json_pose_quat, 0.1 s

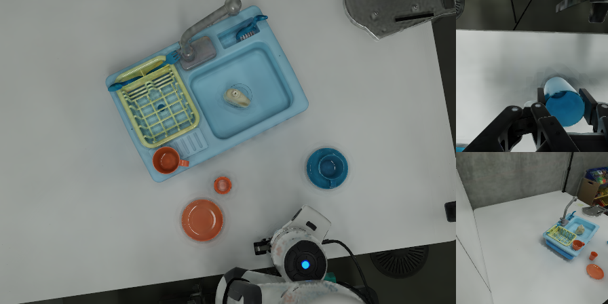R 321 -137 41, 0 0 -100, 1 100 0, 42. Camera 459 -38 1154, 7 -1 -100, -17 -99 0
{"arm": {"position": [0.321, -0.137, 0.041], "rotation": [0.000, -0.005, -1.000, 0.001], "gripper": 0.042}}

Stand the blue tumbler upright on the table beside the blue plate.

{"arm": {"position": [0.314, -0.134, 0.064], "rotation": [0.001, -0.004, -1.000, 0.001], "gripper": 0.002}}
